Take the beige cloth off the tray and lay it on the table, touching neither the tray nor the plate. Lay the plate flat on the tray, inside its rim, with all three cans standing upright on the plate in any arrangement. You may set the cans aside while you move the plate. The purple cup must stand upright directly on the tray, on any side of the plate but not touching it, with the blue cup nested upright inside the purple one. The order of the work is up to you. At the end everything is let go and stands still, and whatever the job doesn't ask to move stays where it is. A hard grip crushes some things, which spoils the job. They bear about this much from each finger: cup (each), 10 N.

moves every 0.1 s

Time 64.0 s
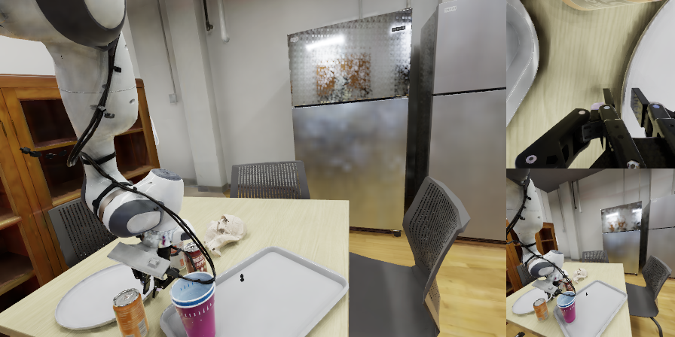C515 R414617400467594506408467520023e437461334

R498507507501500500476
R499506504500500500476
R500504502500500500481
R502502500500500500490
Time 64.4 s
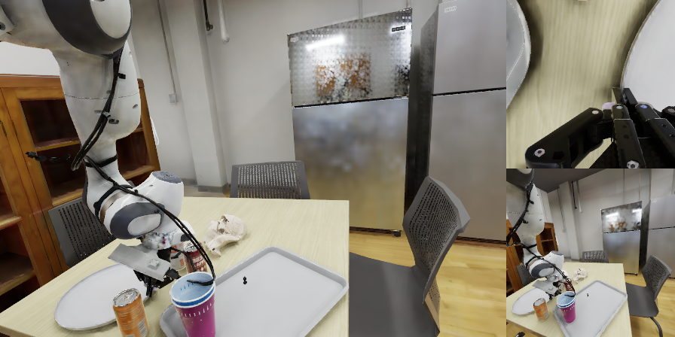C515 R413619402467594506408466520004e437463336

R503500499500500500495
R502500499500500500495
R502500499500500500495
R502500499
R502500499
R502500499
R502500499
R502500499
R502492499
R501483498
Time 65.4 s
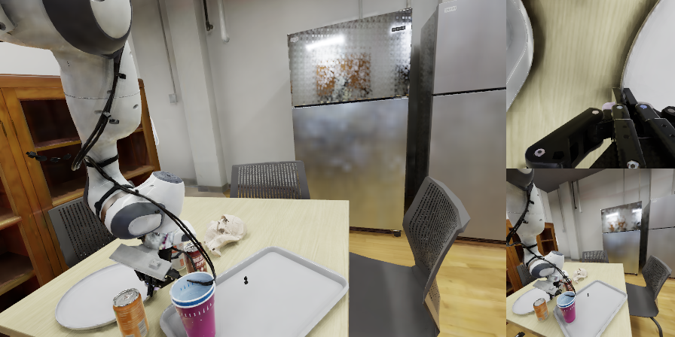C515 R414619402467594506408466520004e437462335

R500466498
R499449498
R497429496
R496415493
